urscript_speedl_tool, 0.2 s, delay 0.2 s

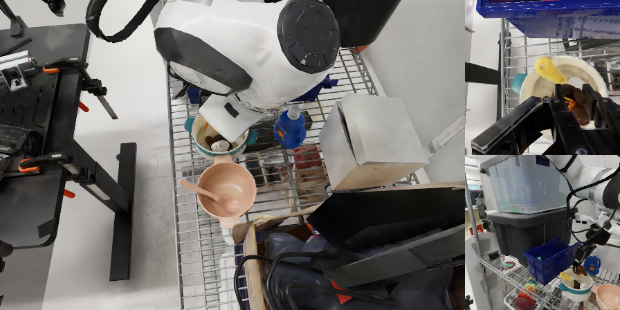R -11 492 350, -24 89 40, 97 21 11, 26. Camera 611, 0 89 45, 100 0 0

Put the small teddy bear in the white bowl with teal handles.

speedl(in_tool([-0.011, -0.006, 0.032, 0.00, -0.02, 0.00]), a=5)
rq_move(255)
